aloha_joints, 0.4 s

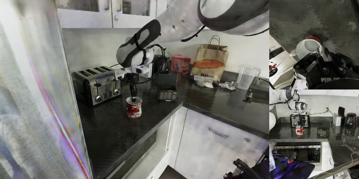R joints 3 50 7 -77 -5 122 111, 710 104 77, -9 2 -100, 97 -22 -9, 26. Camera 82 364 478, 82 -35 -45, -39 -92 1
[0.049, 0.864, 0.118, -1.350, -0.088, 2.133, 1.941, 0.30]

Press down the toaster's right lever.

[0.049, 0.838, 0.120, -1.361, -0.086, 2.117, 1.942, 0.36]
